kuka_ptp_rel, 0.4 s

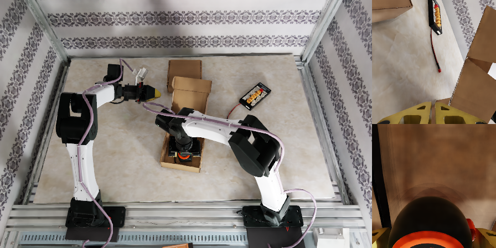R joints 52 117 84 -58 0 53, 223 -3 43, 0 0 -100, 0 -100 0, 60. L joints -2 126 84 -14 73 -11, 449 102 114, 8 -96 -26, -39 -27 88, 0. Camera -179 -23 966, 50 1 -87, 0 -100 -2

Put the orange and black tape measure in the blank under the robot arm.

R: PTP_REL {A1 0.04, A2 -0.10, A3 -0.16, A4 0.26, A5 0.09, A6 0.27}
R: GRIP(70.9)
